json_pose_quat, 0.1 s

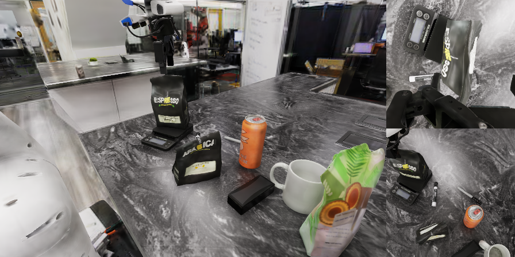R 479 169 255, 9 5 -99, 84 53 10, 85. Camera 18 -372 382, 65 60 -46, 67 -74 -3
{"arm": {"position": [0.479, 0.169, 0.255], "rotation": [0.026, 0.480, 0.876, 0.045], "gripper": 0.085}}

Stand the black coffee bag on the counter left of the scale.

{"arm": {"position": [0.478, 0.170, 0.254], "rotation": [0.026, 0.482, 0.875, 0.047]}}
